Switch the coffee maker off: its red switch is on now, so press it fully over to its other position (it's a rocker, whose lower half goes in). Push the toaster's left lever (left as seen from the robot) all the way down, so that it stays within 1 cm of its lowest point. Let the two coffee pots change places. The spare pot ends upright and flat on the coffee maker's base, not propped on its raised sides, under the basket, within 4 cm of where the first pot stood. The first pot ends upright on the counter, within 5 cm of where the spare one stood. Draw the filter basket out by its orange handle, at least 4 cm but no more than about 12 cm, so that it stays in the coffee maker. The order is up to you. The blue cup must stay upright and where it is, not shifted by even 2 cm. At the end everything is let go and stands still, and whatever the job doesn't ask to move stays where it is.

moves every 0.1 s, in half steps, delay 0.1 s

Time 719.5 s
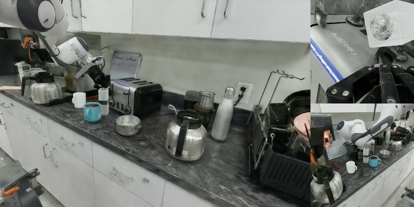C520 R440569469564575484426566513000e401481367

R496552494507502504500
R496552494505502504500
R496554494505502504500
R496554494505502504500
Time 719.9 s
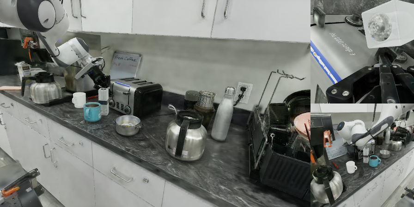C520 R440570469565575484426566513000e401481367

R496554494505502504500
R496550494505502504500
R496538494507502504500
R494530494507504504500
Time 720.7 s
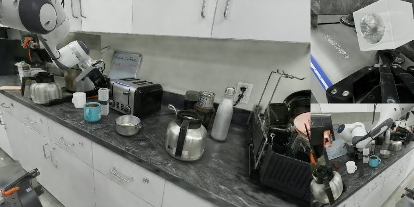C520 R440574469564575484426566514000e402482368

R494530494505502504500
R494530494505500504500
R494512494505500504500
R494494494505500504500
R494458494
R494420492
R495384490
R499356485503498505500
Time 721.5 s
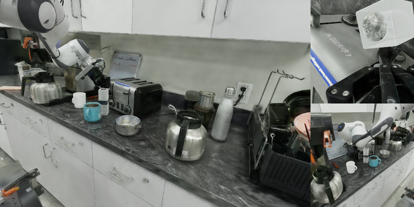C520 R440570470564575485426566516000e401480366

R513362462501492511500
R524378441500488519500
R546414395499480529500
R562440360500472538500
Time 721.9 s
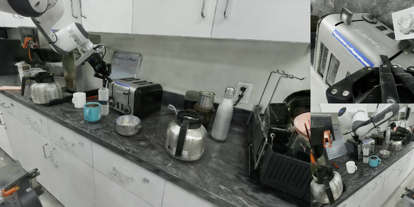C520 R442551468561578488423562514000e401471358

R574458331501466540500
R578464311503464541500
R577470304504464537500
R572476305507464536500
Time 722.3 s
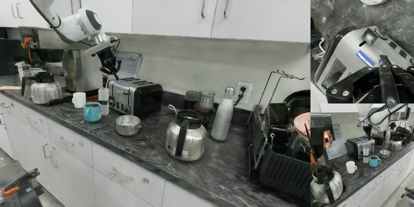C520 R457545450544590497410544501000e405457338

R576484312509464530500
R582492321510464527500
R587500331511466523500
R588504338514466522500
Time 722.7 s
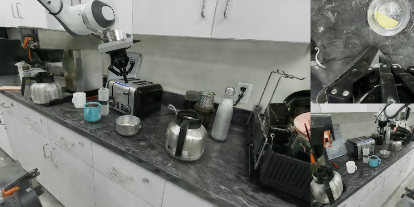C520 R473542425527596506405528485000e400449320

R592506347514466522500
R593506354516468522500
R596506359516468520500
R597506364516468520500
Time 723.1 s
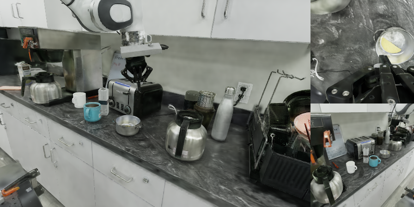C520 R490544402513598515406517470000e400447312

R594506365514466522500
R597504370513466523500
R605504377515466524500
R613504384514466526500
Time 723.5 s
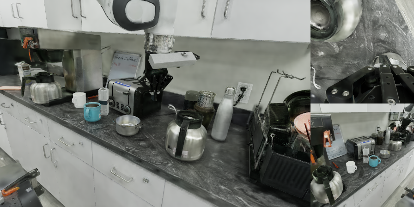C520 R506545379500598522411510456000e405448309

R621514391516464527500
R627524397520460528500
R620538418522458529500
R615546435524458529500
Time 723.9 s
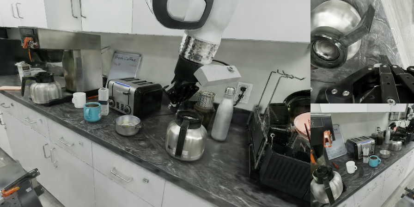C520 R521547359483595527420502441000e420453312

R592542464521464524500
R574532481519472519500
R549514500513482511500
R530496510511490506500
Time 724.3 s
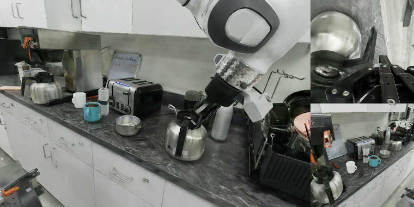C520 R533555350467590530431499428000e439464315

R516484514509496503500
R509478511508498503500
R504480508508500503500
R503484505508502503500
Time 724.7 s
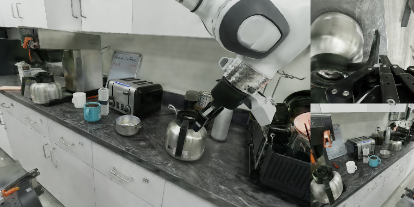C520 R536555351465589529433498426000e444468316

R503490503506502502500
R502496501
hold
hold
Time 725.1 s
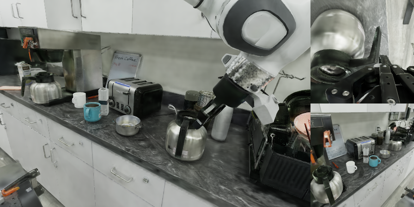C520 R536553351465588532433500426000e444468315

hold
hold
hold
hold
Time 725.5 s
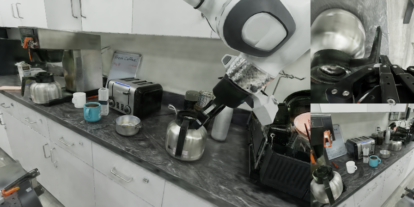C520 R536554351465588532433500426000e444468315

hold
R498514506499494502539
R499530510501490504539
R498554518499482508536
R500574525498476512527
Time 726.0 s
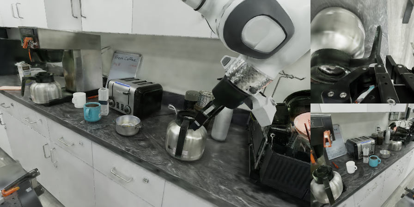C520 R535555352463587532435500424017e446470315

R497576522497474514517
R497570516495474515508
R494554504495478515500
R492540497495480515500
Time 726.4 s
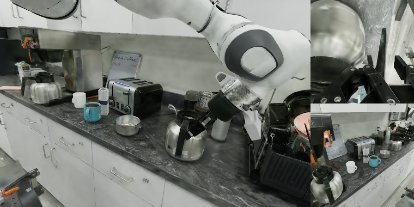C520 R533566357452583528444495417040e452477318

R490528492493482515500
R489524490493484515500
R488524492492484516500
R487526494494484517500
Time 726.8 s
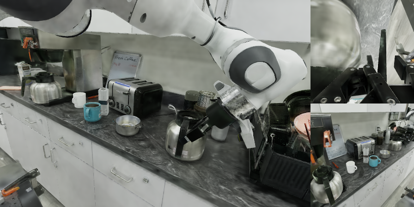C520 R530570357443579523452490413040e457485319

R487528494494484517500
R487530494493484515500
R490528492494484513500
R490524492494486513500
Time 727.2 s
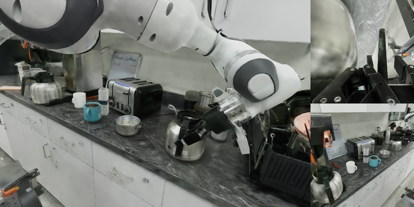C520 R526574358434573518459484410040e461493320

R498516493494490506500
R505510491495492503500
R507504492496494499500
R507502492
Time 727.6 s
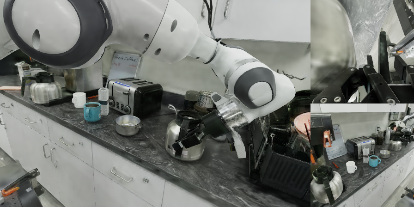C520 R525576358430570514464482409040e464499321

R506502494
R504502493
R504502495
R501502496
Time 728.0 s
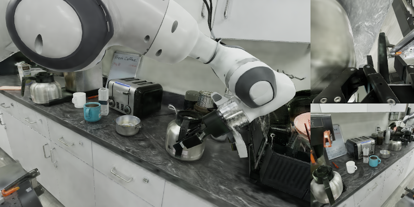C520 R525576357430570513465481408040e464499321

hold
hold
hold
hold
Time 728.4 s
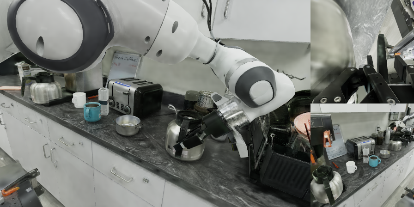C520 R525577357430571512465481408040e464500321

R499498502500498500461
R501498504500496500461
R503500505500494500464
R504502506500492500474
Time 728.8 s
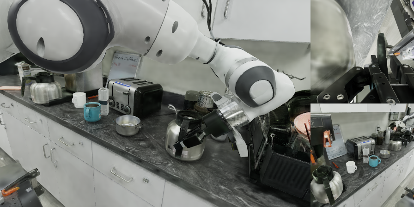C520 R525576357430570511466481408021e464500321

R503502503498494499484
R503502503500496500487
R501490504500498500487
R499478504500502500487
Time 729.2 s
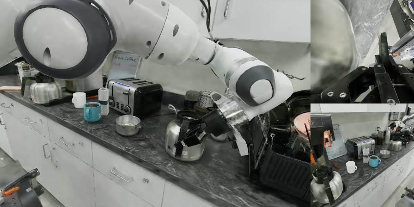C520 R526576357429570509468480407014e465502321

R496468507500504500490
R491458508500508500490
R491458508500508500490
R491458508500508500490
R491460508502506501490
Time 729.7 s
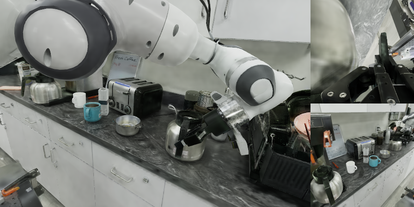C520 R526576357430570509467479408014e465502321

R491462508503506499490
R491462508503506499490
R491462508503506499490
R491464508
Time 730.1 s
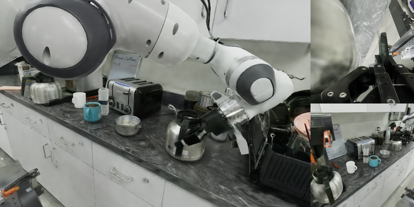C520 R526575357430570509466479408014e464501321

R493472508
R495484509
R496496507
R498506506
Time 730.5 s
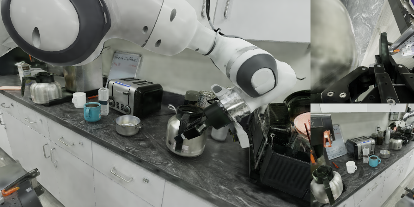C520 R525570358430571512465480409014e463497321

R499510502
R502508501
R504504501
R506502502
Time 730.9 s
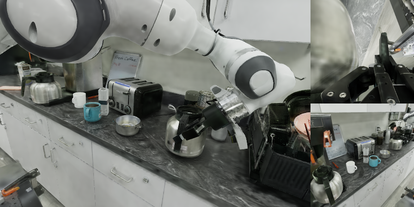C520 R524571358430570512464480409014e463496321

R506500502
R506500502
R506500500
R506500500
R506500500
R504502499
R503504499
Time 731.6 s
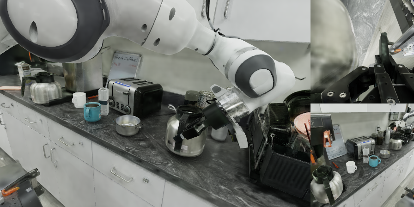C520 R524571358431571512464481409014e463496321

R501504498
hold
hold
hold
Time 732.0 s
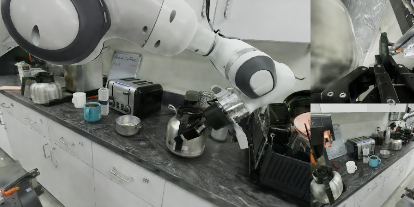C520 R525571358431571512464481409014e463497321

R496496499
R496496499
R498496499
hold
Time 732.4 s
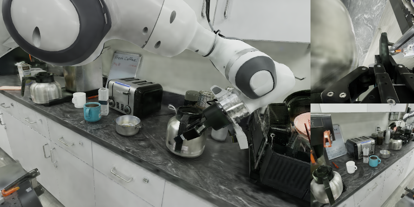C520 R525571358430571512464480409014e463497321

hold
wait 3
R495496515502506501490
R492494531502512501490
R481488568500526500490
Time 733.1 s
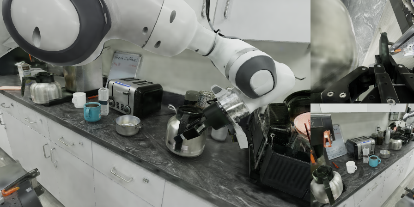C520 R525571359430571513464481409014e463497321

R471482598500538500490
R453484628498552499490
R433484642498562499490
R417488645497570501490
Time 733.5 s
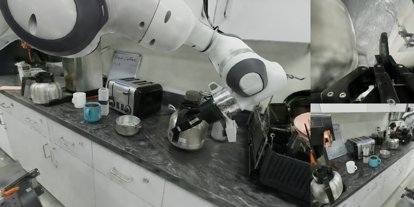C520 R524570373434570526448482417014e460492323

R404492641495572503490
R396496632495574503490
R395500625495576503490
R394502620494576500490
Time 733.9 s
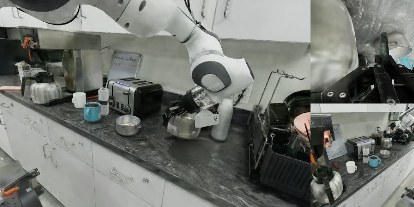C520 R516569399446569548423482439014e449478327

R396504615494576500490
R399500605492574499490
R402494596492570499490
R412488572490562499490
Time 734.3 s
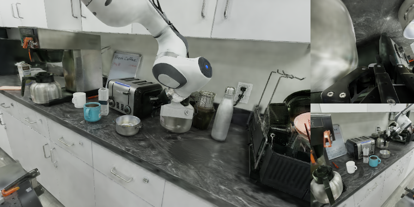C520 R505569423465567565406480471014e436466330

R425484553491554497490
R446494522491540497490
R465506499491530495490
R481522481491520495490
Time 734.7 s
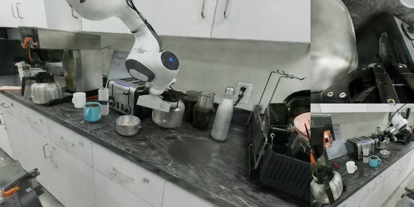C520 R495567437480567571403478494014e426461332

R491532472492514493490
R493536470490508492490
R494538475491506490490
R494540479492504491490
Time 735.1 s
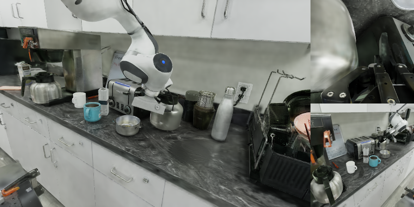C520 R494570436484568572403476500014e425461332

R496544482493502489490
R496544480493500489490
R498544480493500489490
R498536480493500489490
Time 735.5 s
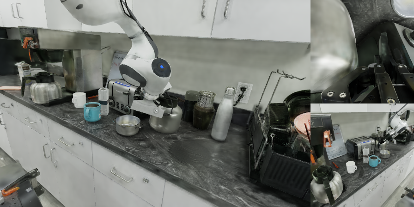C520 R493574436484567572403476501014e426462333

R498534480491502490490
R496532480490502492490
R496530480490502492490
R497530478492502493490
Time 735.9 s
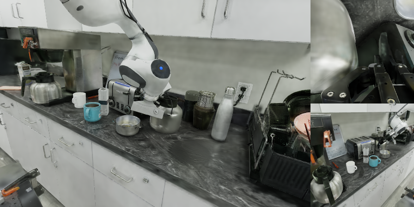C520 R493574437485567572403477500014e426462333

R497530478492502493490
R496526480492500493490
R495518484493500496490
R494514485
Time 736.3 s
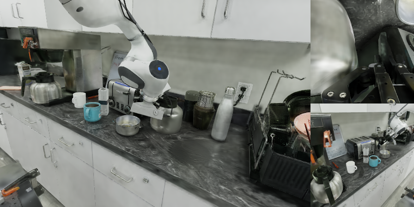C520 R494576436487569571402480501013e426462333

R495514484
R495514484
R496512486
R496512486
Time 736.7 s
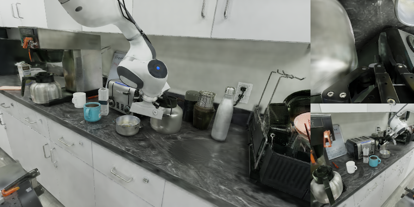C520 R493576435488570571402481502013e426462333

R498512489
R498512489
R497512491
R499510491
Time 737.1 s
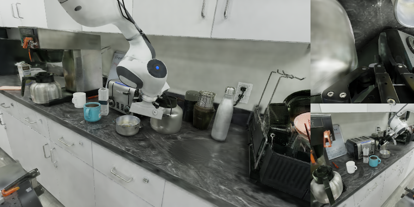C520 R493577435488570570402481502013e426462333

R498510493
R498510493
R496508492497500501526
R494506494497500501526
R494504494497500501526
R491492503501500504516
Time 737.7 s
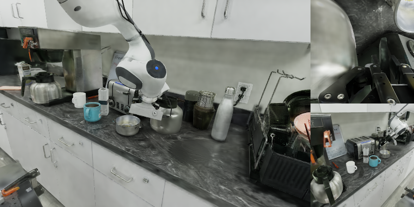C520 R493579433489572569402482502028e425461333

R496470501503500503507
R499456489
R499434470505500504500
R497416453504500506500
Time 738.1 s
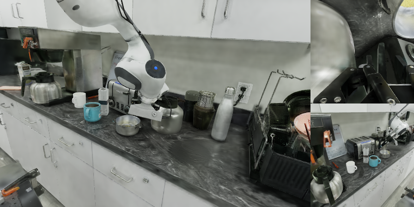C520 R493578431490572568401483503040e424460332

R467408453509498510500
R438408460512498515500
R388418477514494515500
R351426492515488513500
